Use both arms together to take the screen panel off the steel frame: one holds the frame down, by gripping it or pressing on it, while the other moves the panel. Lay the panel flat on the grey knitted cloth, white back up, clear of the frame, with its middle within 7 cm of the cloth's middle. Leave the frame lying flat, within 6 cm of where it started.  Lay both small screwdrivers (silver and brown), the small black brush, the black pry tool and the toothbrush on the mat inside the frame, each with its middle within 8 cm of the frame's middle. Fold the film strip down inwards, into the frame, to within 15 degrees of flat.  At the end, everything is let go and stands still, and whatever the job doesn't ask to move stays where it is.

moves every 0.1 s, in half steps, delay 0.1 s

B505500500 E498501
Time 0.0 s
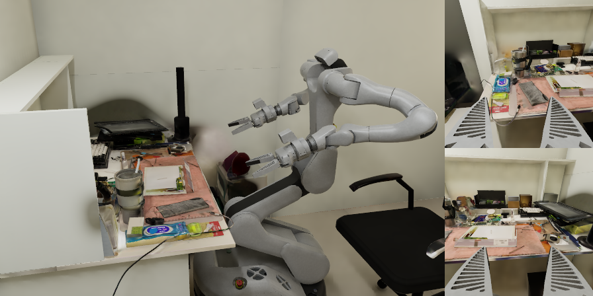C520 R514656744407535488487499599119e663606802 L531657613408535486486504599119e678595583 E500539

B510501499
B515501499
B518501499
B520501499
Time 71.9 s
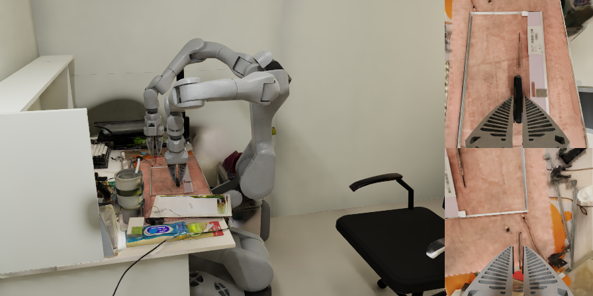C520 R416694746500600509400501493018e476567779 L452698676497597526599499514015e476565592 E500539

L500502502500500500512
hold
hold
hold
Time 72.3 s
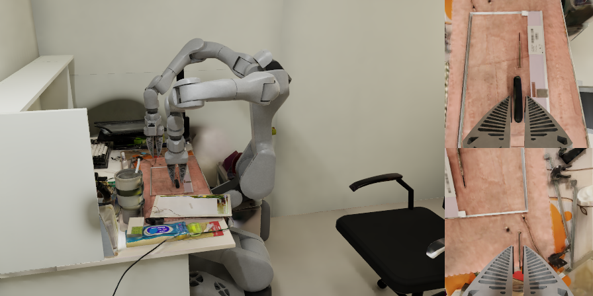C520 R416694746500600509400501493018e476567779 L452699676497597526599500514026e476564592 E500539

hold
L500472500
L500444500
L502436478
L504442456
L503462462
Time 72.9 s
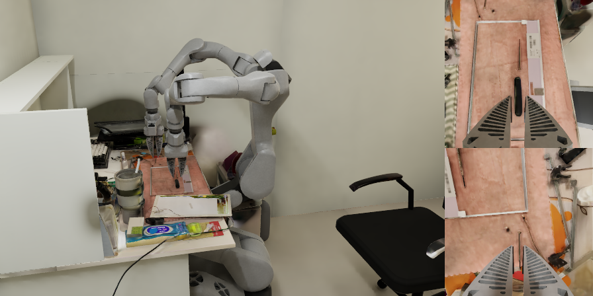C520 R416694746500600509400501493018e476567779 L453688673497596526599499514026e479559588 E500539

L498476452
L504482434
L502478424
L500484452e534498455
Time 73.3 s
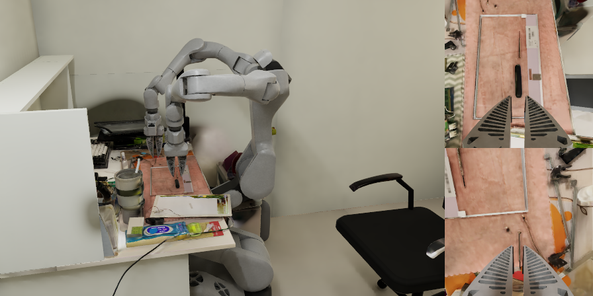C520 R416694746500600509400501493018e476567779 L454684661497597525599499514026e486556580 E500539

L500484454e536502457
L507486436
L508482424
L500482454
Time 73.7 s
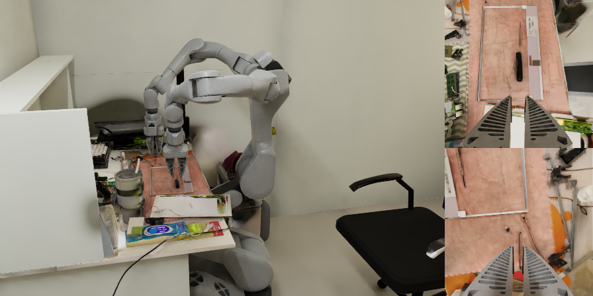C520 R416694746500600509400501493018e476567779 L455682650497597525599499514026e494555571 E500539

L500482456
L503484444
L503480442
L500480454
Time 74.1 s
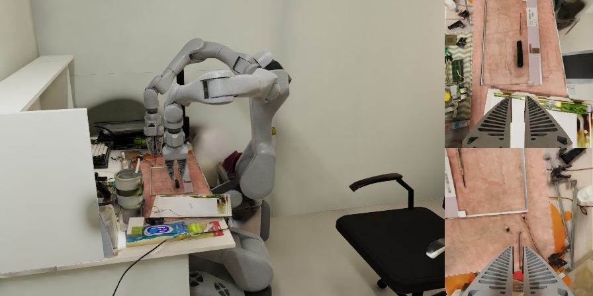C520 R416694746500600509400501493018e476567779 L456679640497597525599499514026e502554564 E500539

L498488476e528508478
L498490480e524510482
L508496475
L506496474
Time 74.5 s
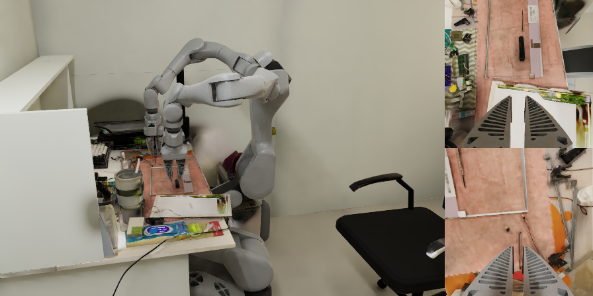C520 R416694746500600509400501493018e476567779 L456678634497597526599499514026e508555560 E500539

L500492482
L501492484
L501494488
L501496490
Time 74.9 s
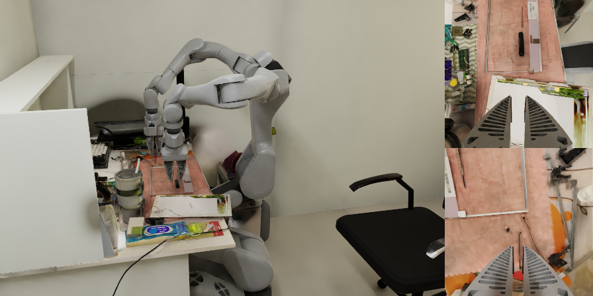C520 R416694746500600509400501493018e476567779 L456677631497597526599499515026e511556558 E500539

L501496490
L501496490
L501494490
L501496494
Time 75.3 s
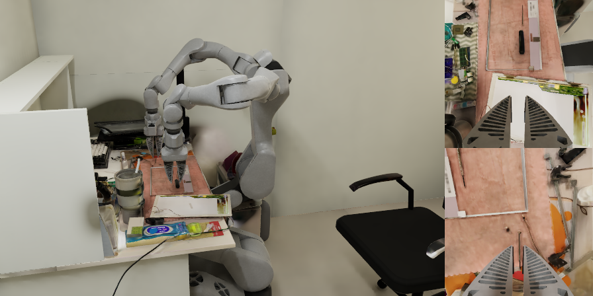C520 R416694746500600509400501493018e476567779 L456676629497597526599499515026e513556557 E500539

hold
hold
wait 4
R498504500
R498508500
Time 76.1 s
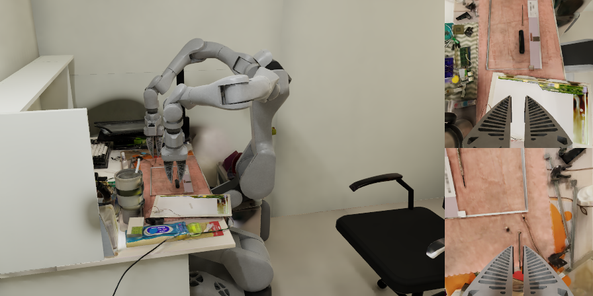C520 R417694746500600509400501493018e476567779 L456676629497597526599500514026e514556557 E500539

R496510498
R494508498
R494508496
R493508493
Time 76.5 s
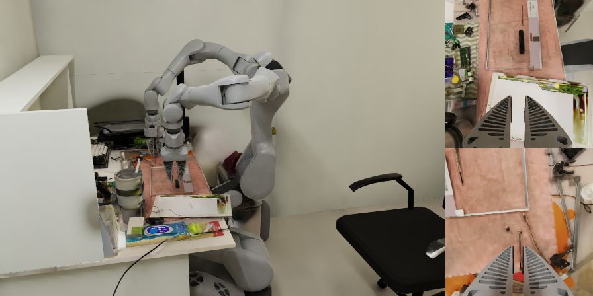C520 R417697747500600509400501493018e476568779 L456676629497597526599500514026e514556557 E500539

R493508491500496502500
R495506492
R497506492
R497508494
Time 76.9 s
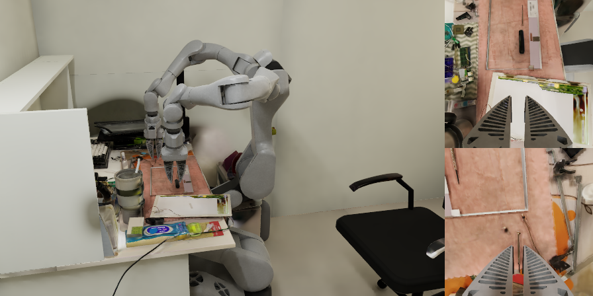C520 R416698747500600510400500492018e475569779 L456676629497597526599500514026e514556557 E500539

R497510494
R495506494
R495502494
R495502494
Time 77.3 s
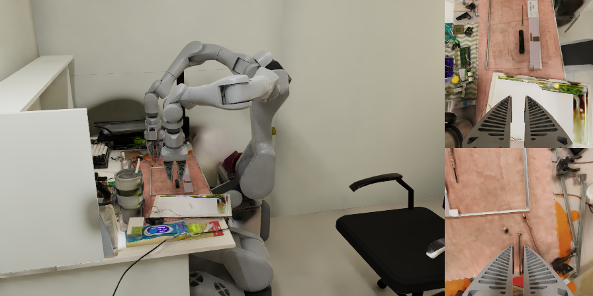C520 R416700747500600510400501492018e475570778 L456676629497597526599500514026e514556557 E500539

R495502494
R495502492
R493502491
R495504494
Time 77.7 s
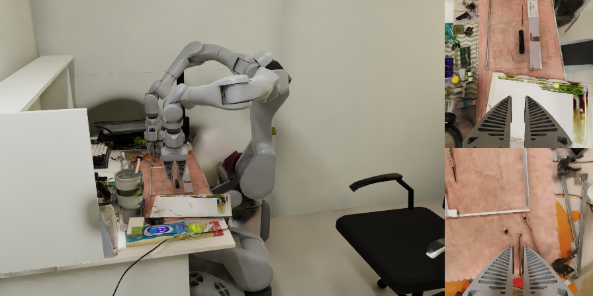C520 R416701747500600510400500492018e475571778 L456676629497597526599500514026e514556557 E500539

R495504494
R495502494
R495502494
R495502492
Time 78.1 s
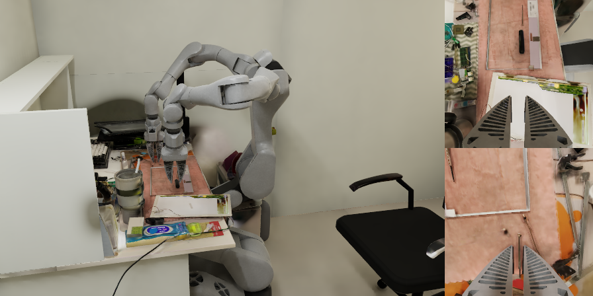C520 R416702747500600510400500492018e475571778 L456676629497597526599500514026e514556557 E500539

R495502492
R500500500500500500500
hold
R500498500
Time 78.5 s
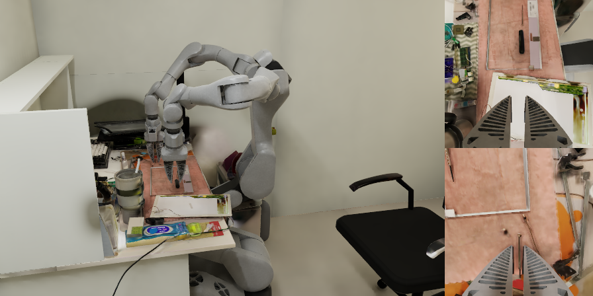C520 R416702747500600510400500492018e475571778 L456676629497597526599500514026e514556557 E500539

R500496500
R500494500
R498494500
R498498500
hold
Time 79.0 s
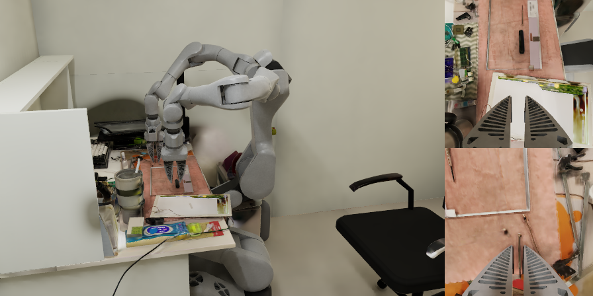C520 R416702747500600510400500492018e475571778 L456676629497597526599500514026e514556557 E500539

R500500500500500500482
R500500500500500500482
hold
hold
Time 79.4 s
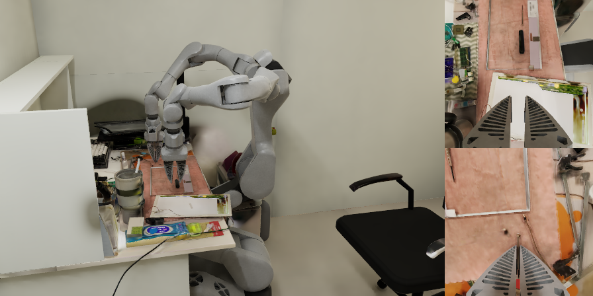C520 R416702747500600510400500492003e475570778 L456676629497597526599500514026e514556557 E500539

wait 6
R500470498
R500442498
R510442473
R522460450
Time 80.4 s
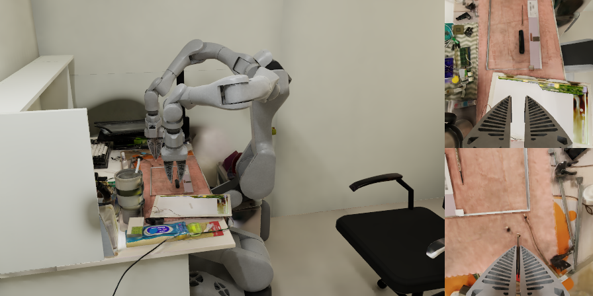C520 R418694746500599510400501493003e475567778 L456676629497597526599500514026e514556557 E500539

R523472446
R525484446500496500498
R529492436
R534496431e484512481
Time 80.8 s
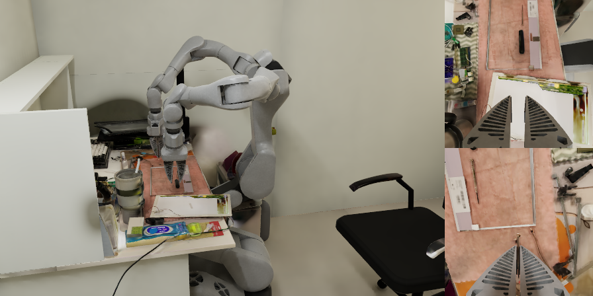C520 R423690734500600510400500492003e474565776 L456676629497597526599500514026e514556557 E500539

R526502456e489514489
R532506458500498498498
R535502443
R540500431500496500498
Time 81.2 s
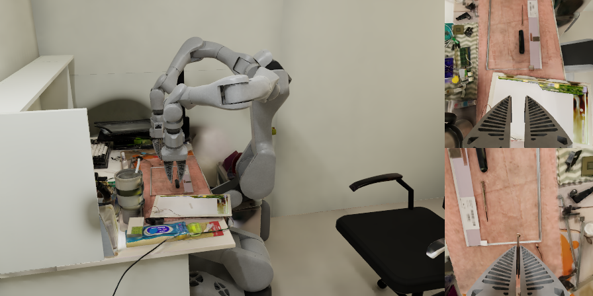C520 R429690724499600510400500491003e471566772 L456676629497597526599500514026e514556557 E500539

R528504456
R530504456
R535502443498498498498
R542502433
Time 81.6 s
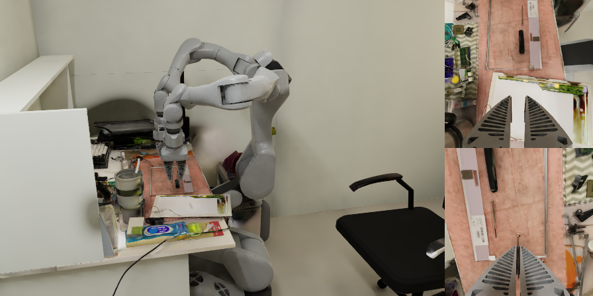C520 R435690714499600510401500489003e468567767 L456676629497597526599500514026e514556557 E500539

R528502456
R528508456502496500498
R530508448
R536510449
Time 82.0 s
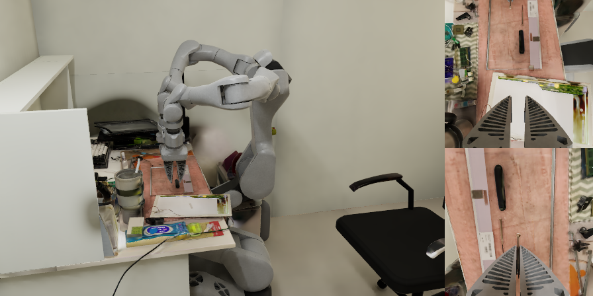C520 R440690704498599510401499488003e465569761 L456676629497597526599500514026e514556557 E500539

R522508472e490492473
R511520487e494490481
R495524488
R501526488
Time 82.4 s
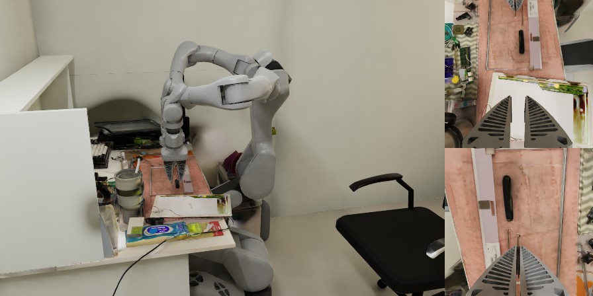C520 R442693701498599510401499488003e463570756 L456676629497597526599500514026e514556557 E500539

R509526491
R507518493e497492490
R504514494e499486490
R493508489
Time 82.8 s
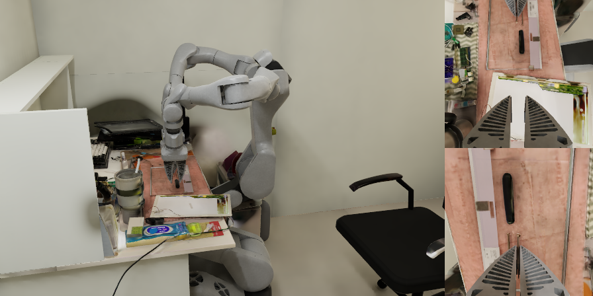C520 R444697700499599511401501488003e462572754 L456676629497597526599500514026e514556557 E500539

R497510494
R500510496
R502512496
R500514494e499492492
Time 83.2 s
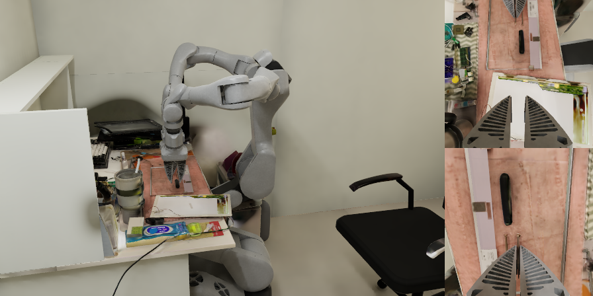C520 R443699700499599510401500488003e462571753 L456676629497597526599500514026e514556557 E500539

R500514494e499492492
R497502490
R499500494
R498500496
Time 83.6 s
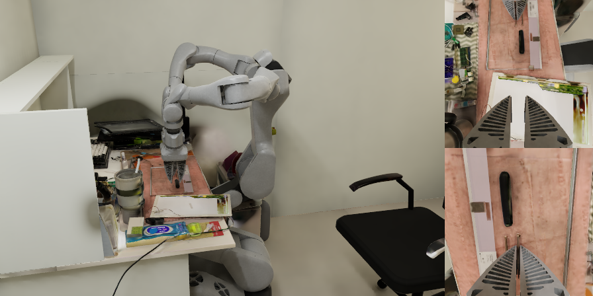C520 R443701700499599511401500488003e462571752 L456676629497597526599500514026e514556557 E500539

R500500496
R500500496
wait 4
R498500498498500500514
R498500498500500500513
R500500502500498500511
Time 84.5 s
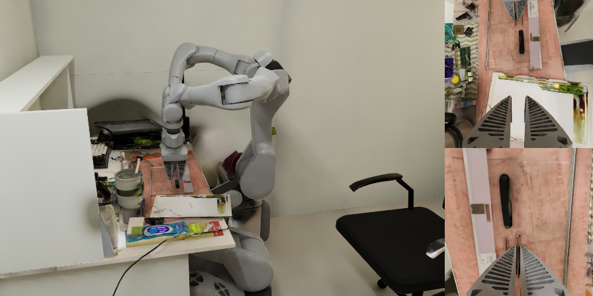C520 R443700699499600509401500488013e462570752 L456676629497597526599500514026e514556557 E500539

hold
hold
hold
R500472500
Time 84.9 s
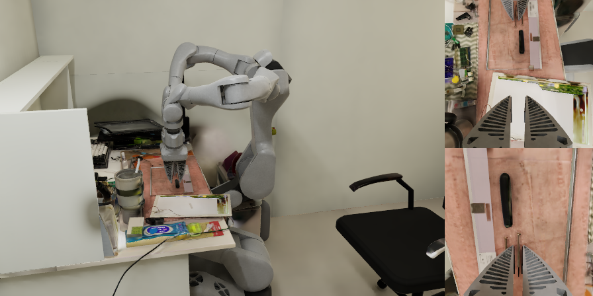C520 R443700699499600510401500487014e463569753 L456676629497597526599500514026e514556557 E500539

R500444500
R488442521500488500500
R481452541500476502500
R475472556500466502505
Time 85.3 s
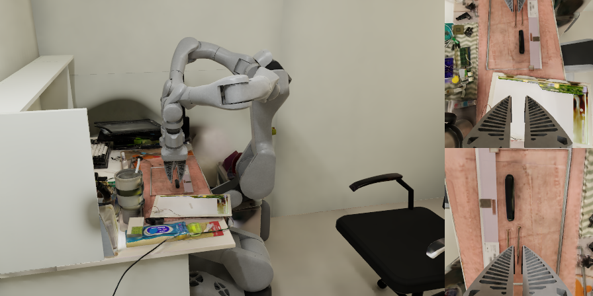C520 R442692704498599510402501478014e465562757 L456676629497597526599500514026e514556557 E500539

R475484558500462502505
R477492556498462500506
R477492556498462500500
R475492556498462502505
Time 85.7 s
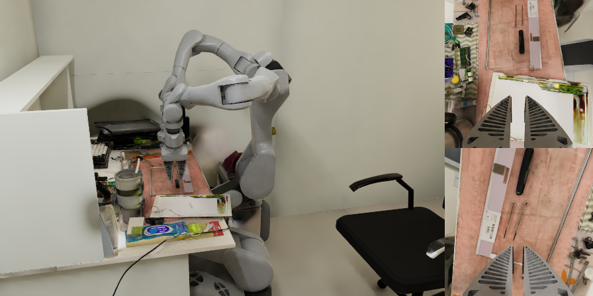C520 R437691718495599510412500452020e472555767 L456676629497597526599500514026e514556557 E500539

R475492556498462502500e538486553
R477492556498462500505e540494553
R479496558498462500500
R475494558498462500505
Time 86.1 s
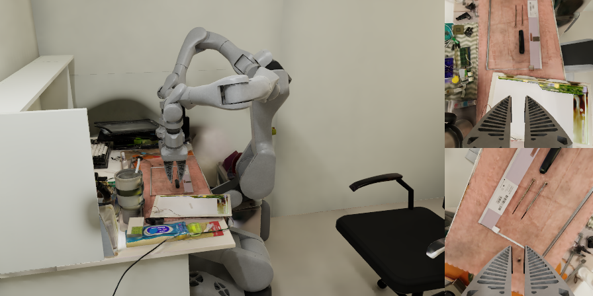C520 R432690731492599508429500430024e479552777 L456676629497597526599500514026e514556557 E500539

R475494558500462500500
R473494560500462502505e540522551
R473494560498462502500e542534556
R479498560498464500505
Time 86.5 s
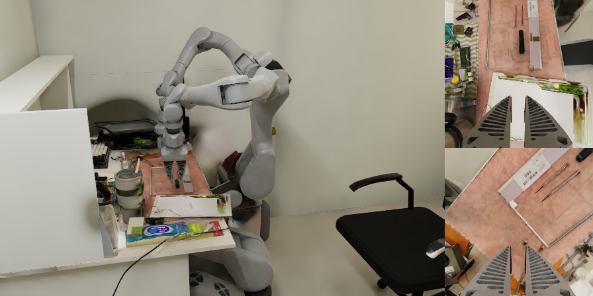C520 R427689743489599506452500412029e486553785 L456676629497597526599500514026e514556557 E500539

R479498562498464500500
R477496562498462500505e529538535
R477496564500462500500e529550537
R483504563498464500505
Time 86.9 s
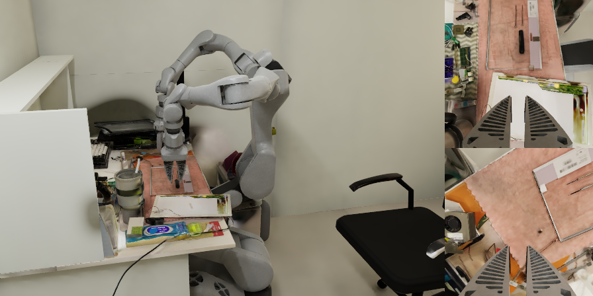C520 R421688757486599503478500402033e491558791 L456676629497597526599500514026e514556557 E500539

R485506561498464500500
R483508557500470498505
R484512549500476498500e499544508
R485512539500480500500e501546508
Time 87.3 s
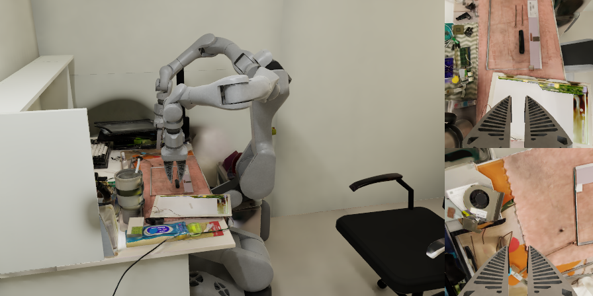C520 R415688768485599500502501400038e493564794 L456676629497597526599500514026e514556557 E500539

R505522533498490496500
R499518518498494498500
R491514513
R493514511
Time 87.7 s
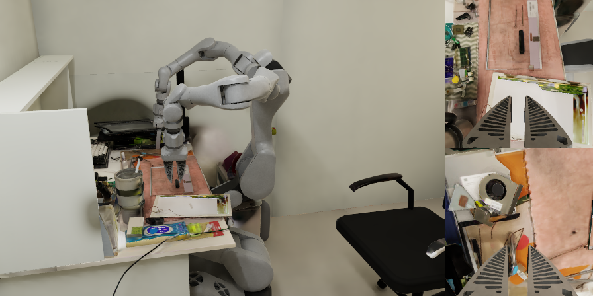C520 R415692774486599499507500400038e493568794 L456676629497597526599500514026e514556557 E500539

R493512509
R496510506
R496508504500498498500
R494508503e494514498
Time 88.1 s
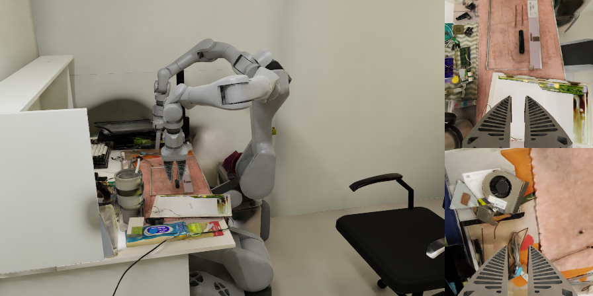C520 R414693776486599499507500400038e492570794 L456676629497597526599500514026e514556557 E500539

R496508504e498516500
R503514508500498500500
R501510506
R498504498
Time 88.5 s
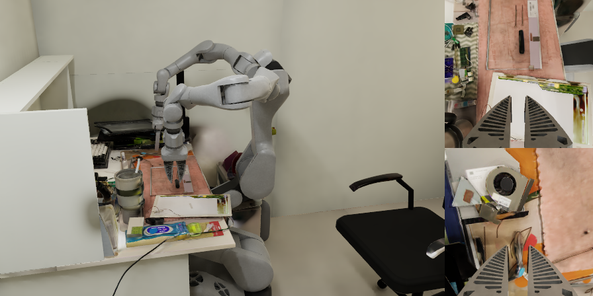C520 R413695777486599499509500400038e491571794 L456676629497597526599500514026e514556557 E500539

R498502496
R498502496
R496500496
R496500496
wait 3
R500504500
R500508500
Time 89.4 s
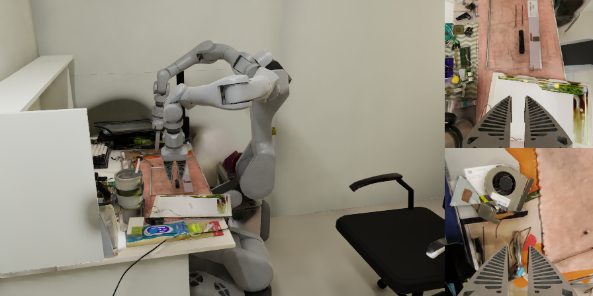C520 R413695777486599499509500400038e491572794 L456676629497597526599500514027e514556557 E500539

R502510500
R502510500
R502510500
R502512500
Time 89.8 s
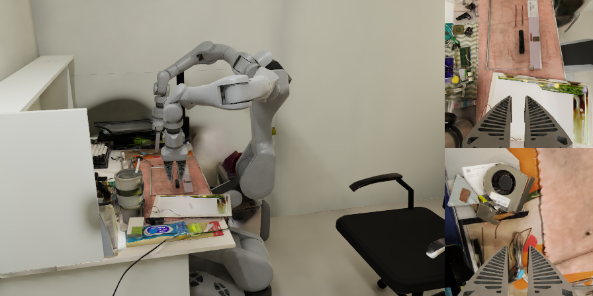C520 R413697777486599499509500400038e491572794 L456676629497597526599500514027e514556557 E500539

R502512500
R500510500
R500508502
R500508502
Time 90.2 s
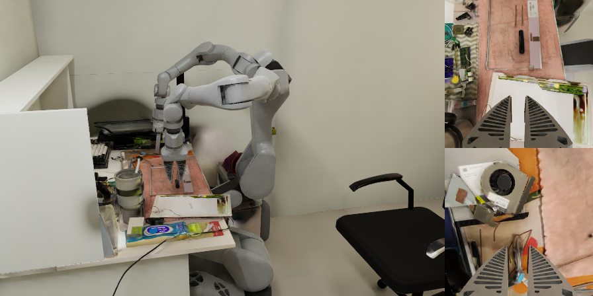C520 R414699777486599498509500400038e491573794 L456676629497597526599500514027e514556557 E500539

R500510502
R500508502
R498506502
R498504500
